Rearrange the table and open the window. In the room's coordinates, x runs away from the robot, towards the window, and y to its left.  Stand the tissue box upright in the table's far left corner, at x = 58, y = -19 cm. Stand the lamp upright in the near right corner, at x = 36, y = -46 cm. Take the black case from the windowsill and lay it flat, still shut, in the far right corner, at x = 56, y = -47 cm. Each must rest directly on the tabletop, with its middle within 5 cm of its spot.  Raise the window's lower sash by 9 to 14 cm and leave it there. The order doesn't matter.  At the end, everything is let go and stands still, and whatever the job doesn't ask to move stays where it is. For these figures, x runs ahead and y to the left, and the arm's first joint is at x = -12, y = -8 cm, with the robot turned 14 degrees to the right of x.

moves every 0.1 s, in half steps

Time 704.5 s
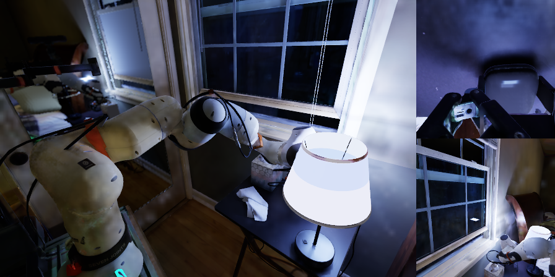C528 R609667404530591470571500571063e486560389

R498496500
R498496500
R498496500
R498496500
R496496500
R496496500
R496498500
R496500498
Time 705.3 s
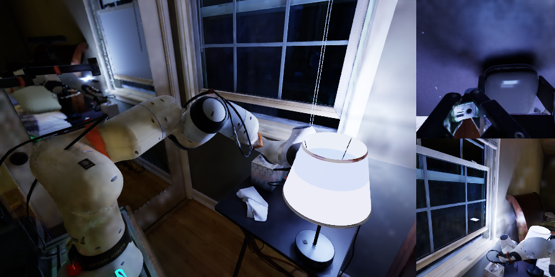C528 R610667404530591470571500571063e486560389

R496500498
R496500496
R496500496498500500522
R496500496498500500521
R496500498500500500522
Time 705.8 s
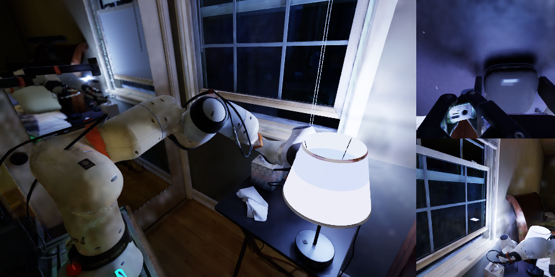C528 R609667404530591470571500571074e486560389

R496500500500500500515
R496500500500500500506
hold
hold
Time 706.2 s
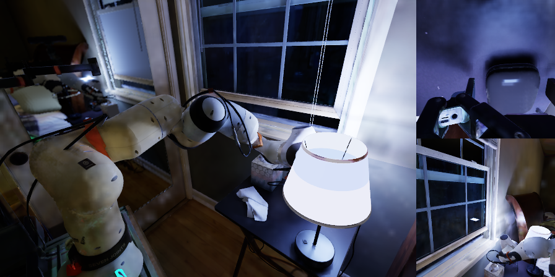C528 R609667404529591470571501570084e486559389

hold
hold
hold
R504500500
hold
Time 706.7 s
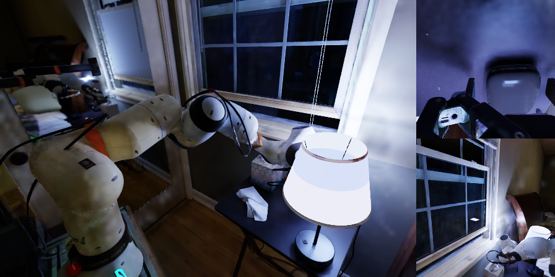C528 R609667404529591470571501570084e486559390

R489456515
R474414530
R461374543
R450350550
